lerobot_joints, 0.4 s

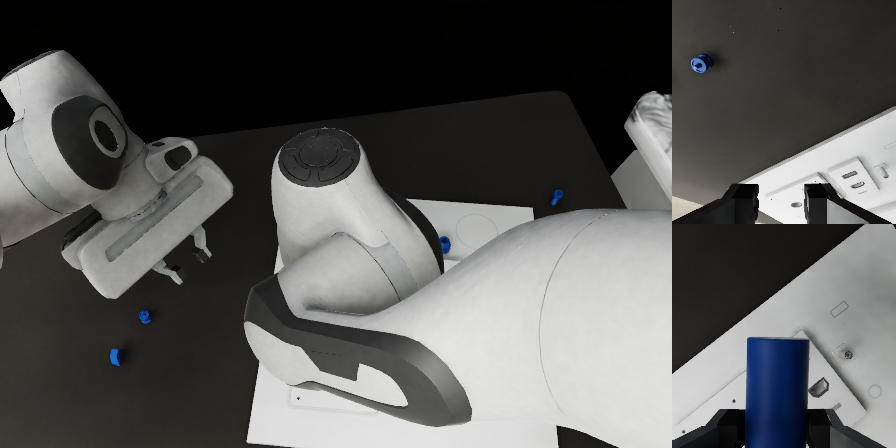R joints 11 4 14 -136 -3 142 36, 462 -32 101, 5 1 -100, 60 -80 2, 33. L joints 4 20 -10 -109 -21 104 10, 524 126 115, -42 -36 -83, 63 -78 2, 26. Camera 143 7 765, 53 -9 -85, -18 -98 0
{"right_j1.pos": 11.2, "right_j2.pos": 3.7, "right_j3.pos": 13.8, "right_j4.pos": -136.0, "right_j5.pos": -3.1, "right_j6.pos": 142.1, "right_j7.pos": 36.0, "right_grip.pos": 42, "left_j1.pos": 3.8, "left_j2.pos": 19.6, "left_j3.pos": -10.0, "left_j4.pos": -109.4, "left_j5.pos": -21.2, "left_j6.pos": 104.0, "left_j7.pos": 10.3, "left_grip.pos": 33}

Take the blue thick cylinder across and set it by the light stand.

{"right_j1.pos": 12.8, "right_j2.pos": 17.2, "right_j3.pos": 16.0, "right_j4.pos": -117.4, "right_j5.pos": -6.6, "right_j6.pos": 133.9, "right_j7.pos": 23.3, "right_grip.pos": 0, "left_j1.pos": 4.6, "left_j2.pos": 26.3, "left_j3.pos": -10.4, "left_j4.pos": -101.7, "left_j5.pos": -34.2, "left_j6.pos": 100.2, "left_j7.pos": -0.8, "left_grip.pos": 34}
